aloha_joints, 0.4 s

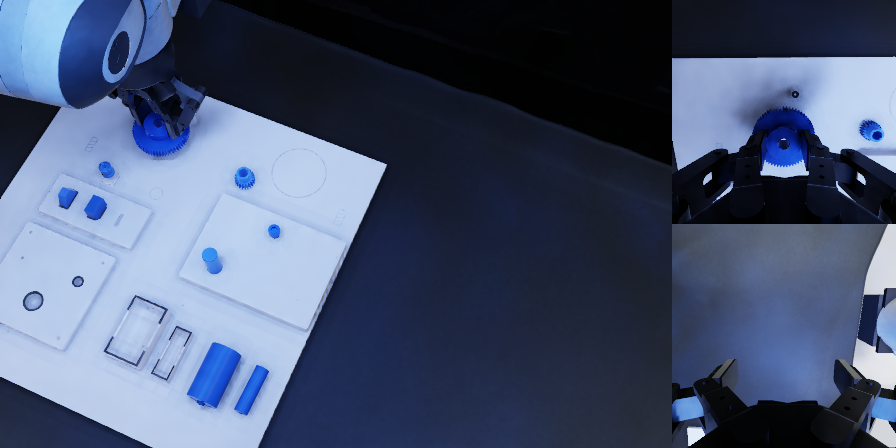R joints 0 -41 0 -154 0 111 44, 322 -254 298, -3 0 -100, -100 0 3, 85. L joints 4 20 2 -128 1 148 -35, 540 313 69, -1 2 -100, -8 -100 -2, 31. Camera 196 -13 787, 37 13 -92, 33 -94 0
[0.077, 0.348, 0.035, -2.240, 0.016, 2.586, -0.611, 0.37, -0.001, -0.708, -0.006, -2.685, -0.004, 1.944, 0.776, 1.00]

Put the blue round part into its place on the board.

[0.095, 0.366, 0.023, -2.233, -0.023, 2.596, -0.581, 0.00, -0.001, -0.708, -0.006, -2.685, -0.004, 1.944, 0.776, 1.00]
